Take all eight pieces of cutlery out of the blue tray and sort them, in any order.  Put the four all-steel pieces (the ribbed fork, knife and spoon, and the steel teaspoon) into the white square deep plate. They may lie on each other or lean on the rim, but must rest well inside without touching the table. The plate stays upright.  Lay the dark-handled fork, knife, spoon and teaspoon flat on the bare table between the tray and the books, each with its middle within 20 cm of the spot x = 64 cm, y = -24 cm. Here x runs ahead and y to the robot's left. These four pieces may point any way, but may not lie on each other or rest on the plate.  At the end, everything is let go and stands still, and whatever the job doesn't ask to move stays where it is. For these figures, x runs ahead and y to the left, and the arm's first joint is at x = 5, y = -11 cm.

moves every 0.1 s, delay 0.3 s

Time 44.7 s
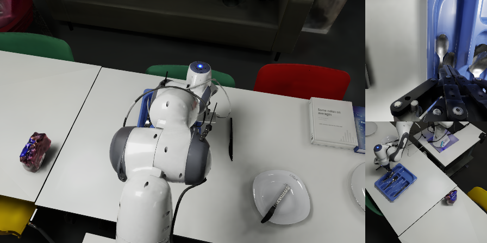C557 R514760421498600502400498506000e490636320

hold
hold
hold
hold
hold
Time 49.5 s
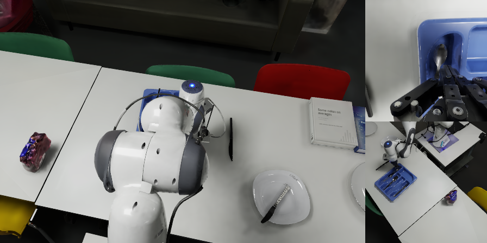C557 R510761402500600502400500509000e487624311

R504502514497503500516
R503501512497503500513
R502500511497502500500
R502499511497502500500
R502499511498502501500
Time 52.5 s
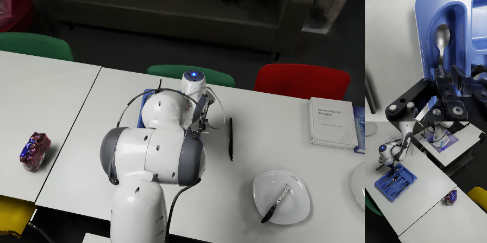C557 R512763410501600497402502517017e486631317

R503501498502499497500
R503501498502499497500
R502501498
R501500497
R500498498
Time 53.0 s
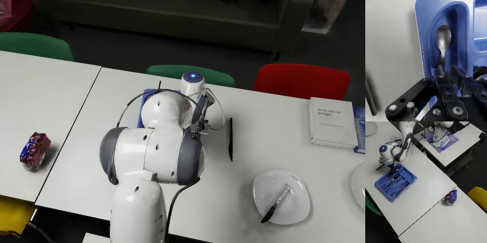C557 R512764410502600498402502518017e486632317

R500497498
R500496499
R500496499
R500496499
R500498498
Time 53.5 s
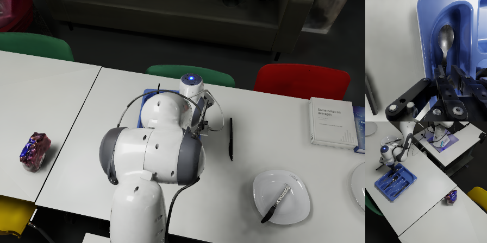C557 R513765410504600499402504517017e486632317

R500499498
hold
hold
hold
hold
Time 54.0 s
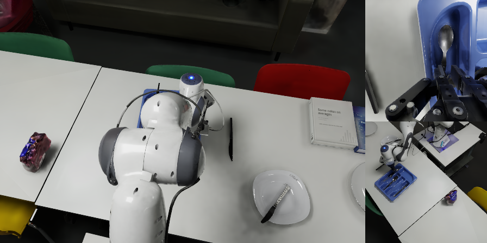C557 R513764410504600499402504517017e486631317

hold
R500508499
R499516497
R499524496
R499530497
R499530501
R499527503
R499522504
R498518504
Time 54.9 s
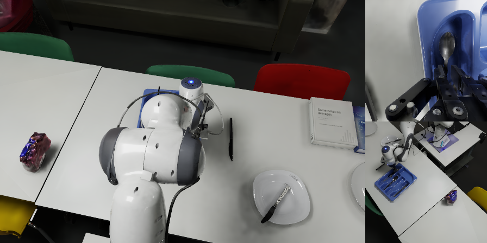C557 R513768407504600498402505517017e486632317

R498514504
R498511505
R498509505
R498508506
R498508506501500501495
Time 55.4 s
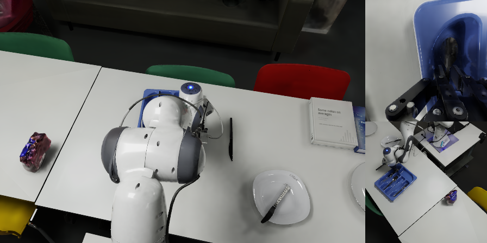C557 R513773406505600498402505517017e486634319

R498508506501500501495
R498508505
R499507505
R499506504
R499506504
R499506503
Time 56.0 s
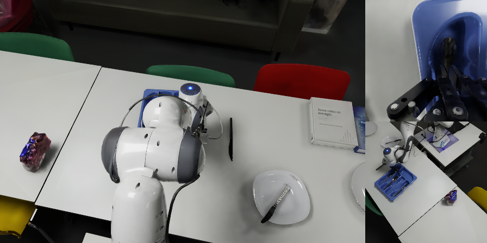C557 R512774406505600499402505517011e486634319

R499506502
R499506501
R499506500
R499506500
R499506500
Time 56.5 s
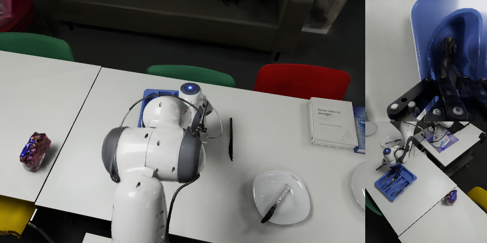C557 R512774407505600499402505517011e486635320

R499506500
R499505500
R499505499500500501489
R499505499500500501489
R499505499500500501490
R499505499
R499505499
R499505499
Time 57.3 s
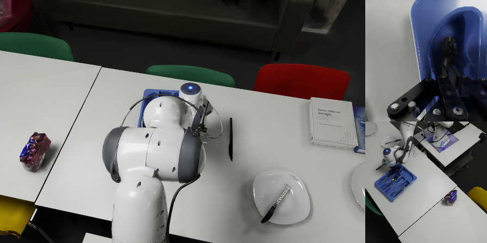C557 R512774407504600499402505517011e486635320

R499505499
R499505499
R499505499
R499503499
R499500499
R499490499
R499480499
R499467499
R499456497499500501491
R498449495499500501492
R498445493498500501493
R499455491498500501493
R499466489
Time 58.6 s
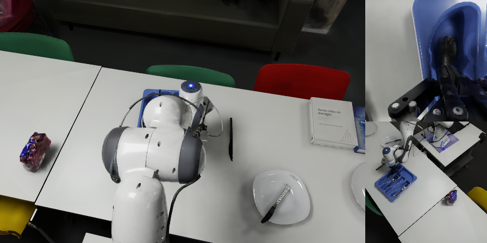C557 R513771409504600501402504517008e486634319

R500477487
R500484486
R500486486
R500485486
R501485488
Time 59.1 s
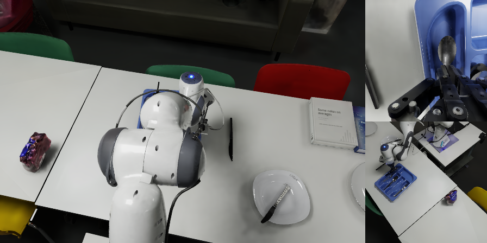C557 R512762410504600501402503517008e486629315

R501487491
R500491494
R500497497
hold
R500504501
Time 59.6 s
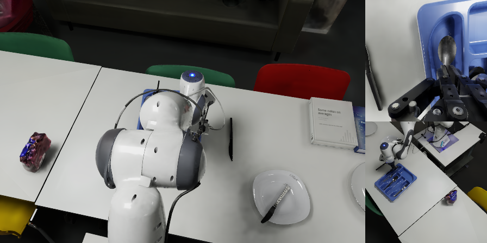C557 R512758407503600499402503518008e486627313

R500504502
R501503503
R501502504
R502502504
R502502504
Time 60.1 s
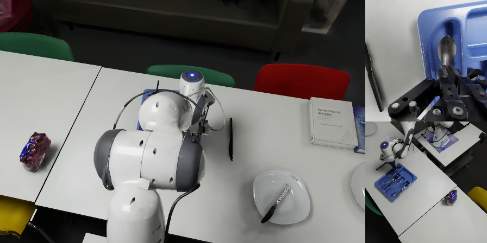C557 R512757406503600499402503518008e485626312

R502502504
R502502504
R501502504
R501502504
R501502504
R501501503
R500500502
R500500501
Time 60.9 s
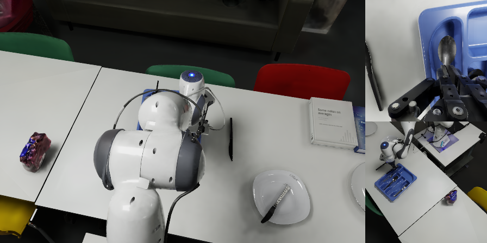C557 R512758406503600498402504517008e485626312

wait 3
R509499505500499500493
R519499510500498500493
R530498517500497501493
R537498520500496502493
R541499521499496503493
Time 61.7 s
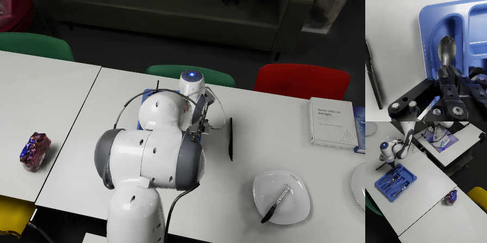C557 R513758408504600499401504517008e486627313

R540499522498496504493
R537500523498496504493
R534501525498496505493
R528511523498497505493
R523521522499497506493
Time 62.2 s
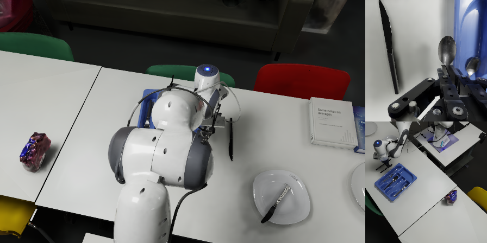C557 R528756415505600501401505511008e491632317

R513531516499498506493
R504534511499500506493
R498532507499500505493
R494521506500501505493
R494515506501501505493
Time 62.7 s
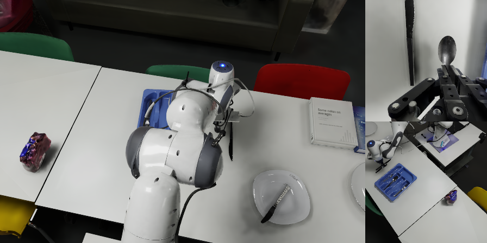C557 R540761421505600500400505507008e497642322

R495511506501501505493
R496510506502501504493
R496510505502501504493
R496510505502501504493
R496510504502501504493
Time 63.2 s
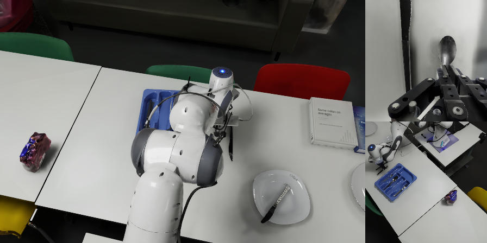C557 R540770421504600498400504506008e498648325

R497509505502501504493
R497509505502501504493
R497506505502501504493
R496503504502502504493
R496503504502502505493
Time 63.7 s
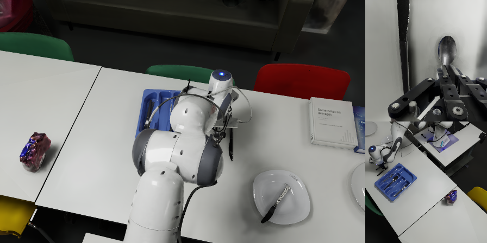C557 R540774422504600498400504506008e498650326

R496503503502502505493
R496503503502501504493
R496503503502501504493
R496503502501501504514
R497503502501501503509
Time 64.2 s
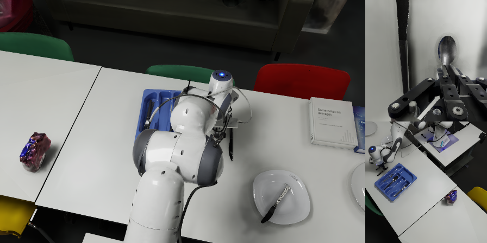C557 R540774422504600498400504506008e499651326

R498503501500500502509
hold
hold
R500498500
R500498499
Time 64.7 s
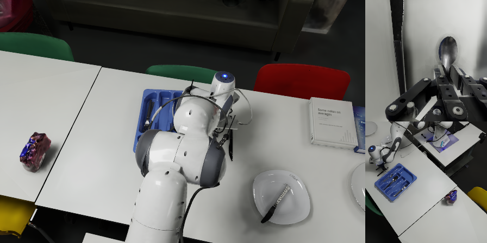C557 R539775423500600500400500507016e500652326

R500498499
R500498499
R500498499
R500498498
R500499498
R500499498
R500499498
R500499498
R500499498
R500499498
R500498499
R500498499
R501498499
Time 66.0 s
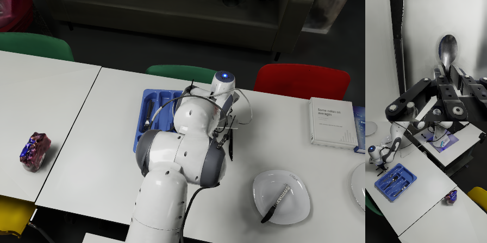C557 R539775423500600500400500507016e500652326

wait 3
R500488499
R500477499
R500464499
R499455498
R495453499500501499500
R490455499
R478471503499504499500
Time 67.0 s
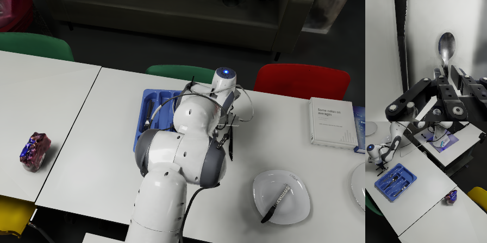C557 R539769424499600500400499507016e500650325

R467486507499506498500
R460501511499508498500
R459509513499509498500
R472510509499507498500
R479511509499507497500
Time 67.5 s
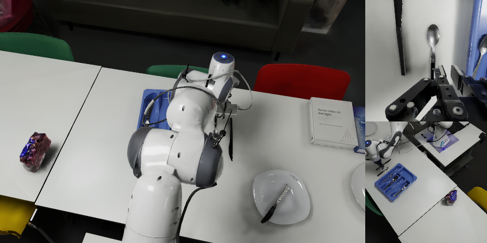C557 R533755427499600500400499508017e497643323

R485512510499507497500
R486512511499507497500
R488511512500506497500
R490511512500506498500
R493510511500505498500
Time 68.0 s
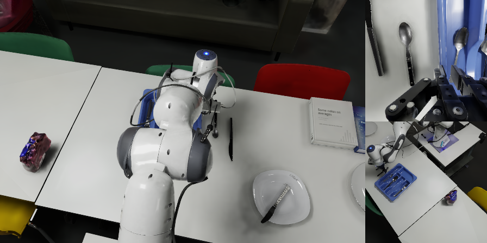C557 R521756430500600499401500514017e491644324

R495509510500505498500
R495509510500505498500
R494509510500505498500
R494509509500504498500
R495509509500504498500
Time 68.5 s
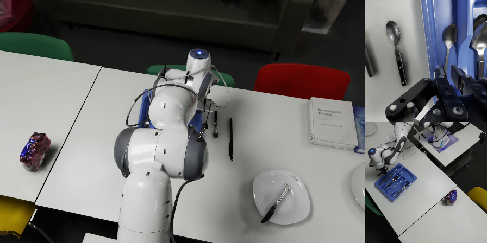C557 R516758432500600499401500517017e489645326

R498508507500504498500
R501508506500504498500
R502507505500503498500
R503507504500503498500
R502507504500503498500
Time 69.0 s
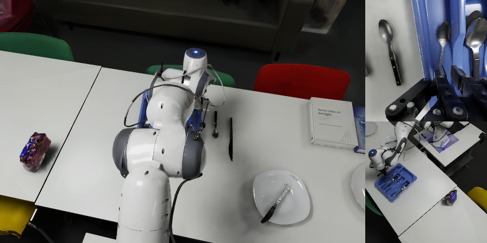C557 R513758434500600499402500518017e488647326

R502507504500503498500
R502506504500502498500
R501505504
R501503503
R501500502
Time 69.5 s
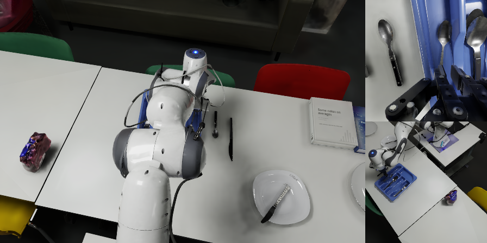C557 R513759434501600499402501520017e488648327

hold
hold
hold
hold
R499500498
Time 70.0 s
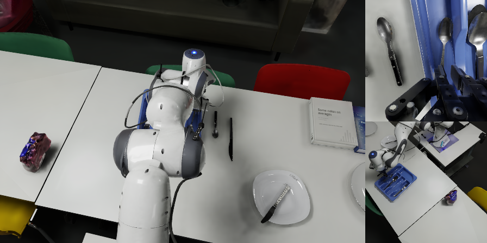C557 R514760435502600499402502521017e488649328

R499500498
R499500498
hold
R499500498
R497506490
R495512482
R495523483
R496530488
R497531493
R498531499
R499526502
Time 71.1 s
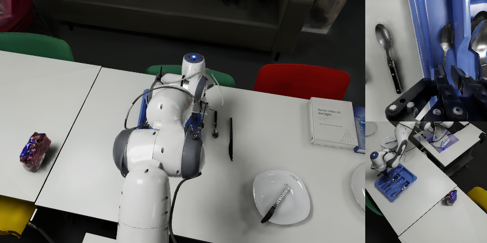C557 R513765432502600498402503521017e488649328

R499522504
R499513505
R498507506
R498507506
R498507506
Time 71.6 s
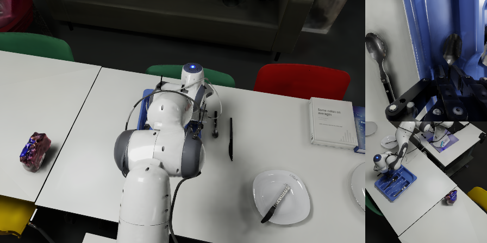C557 R513774429503600497402503521017e488652329

R498507506502500501493
R498507505502500501493
R498507504501500501494
R501507502
R501506502
R501505502
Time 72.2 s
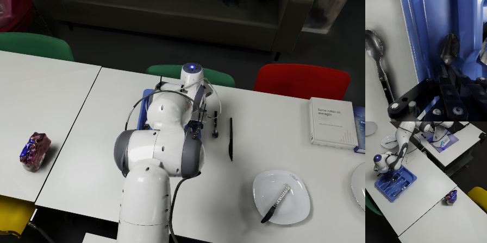C557 R513774431503600499402503521009e487652329

R500502502
R500502501
R500502501
R500502501
R500502501
R500502501
R500502501
R500502501
R500502501500500501491
R500502501500500501491
R501502501500500501492
R501502501500500501493
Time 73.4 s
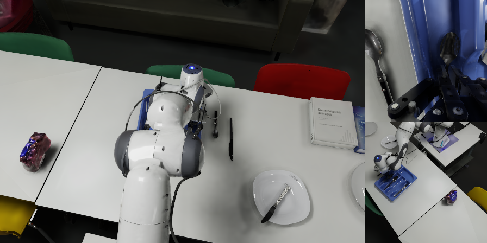C557 R513775431503600499402503520009e488653329

R501502501500500501493
R501502501
R501502500
R501502500
R501502500
R501500500
R501497500
R501487500
R501477500
R501464500
R500452500
R499446497
R499444493
R499455490
R499467488
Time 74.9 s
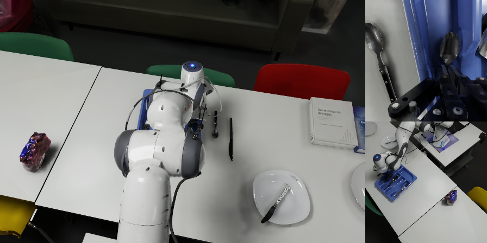C557 R513771433503600501402503521008e488652329

R499478486497500500493
R499484485497500500493
R500486487
R500488490
R501491494
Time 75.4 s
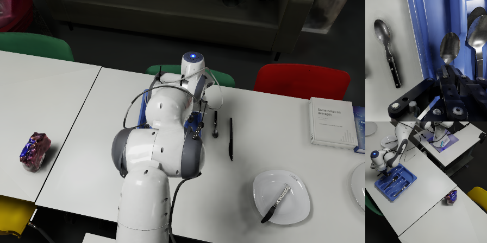C557 R513761434502600501402502521008e487647327

R501496497
hold
R500502501
R500503502
R500502503
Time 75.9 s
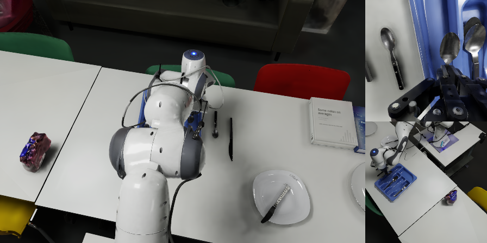C557 R513757431502600499402502521008e487643325

R501501504
R501501504
R501501503
R501501503
R501502503
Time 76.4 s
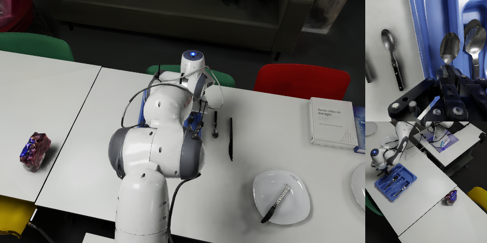C557 R512758430502600499402503521008e487643325

R501502504
R508501495501501500493
R516501486501503500493
R525500475501505501493
R529498465500506501493
R530495459501507502493
R528491457501507503493
R526490456501506503493
R524490455501506504493
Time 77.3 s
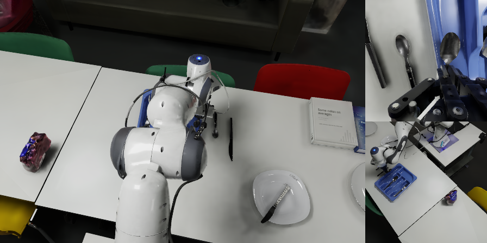C557 R521759425505600498403505525008e489641323

R522491456502506504493
R522492456502506504493
R522493456502506504493
R522493457502506503493
R522492458503507503493
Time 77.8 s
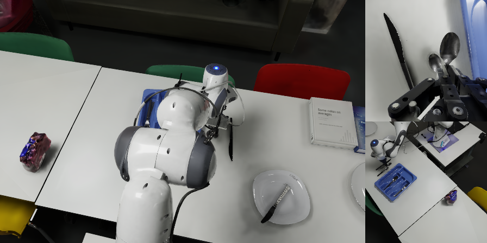C557 R535758412505600497406505533008e493634318

R521492458503507503493
R521492459503506504493
R522492459503506504493
R522492460503506503493
R523492460503506503493
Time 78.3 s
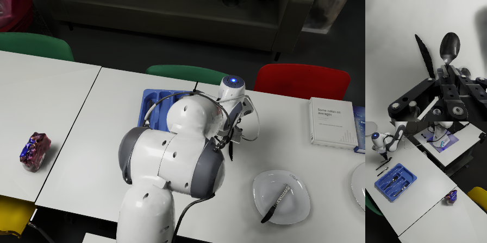C557 R547757398504600497409505541008e496628312

R522493461503506503493
R522493461503506503493
R522493462503507503493
R522493462503507503493
R522492463503506502493
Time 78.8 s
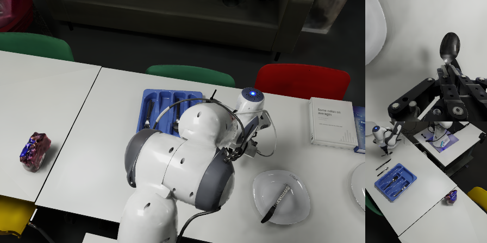C557 R559756384503600497412504548008e500624307

R523492463503506502493
R523493463503506502493
R523493464504506502493
R523493464504506502493
R523493464504506502493
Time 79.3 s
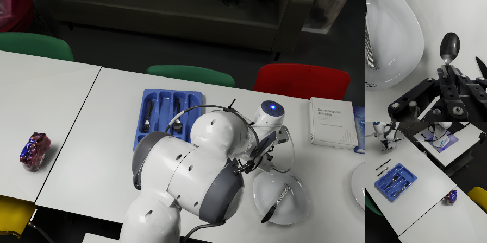C557 R572755369502600496417504555008e504622302

R523493465504507502493
R523493465504507502493
R522500467503506502493
R521506469503506502493
R513518479503504502493
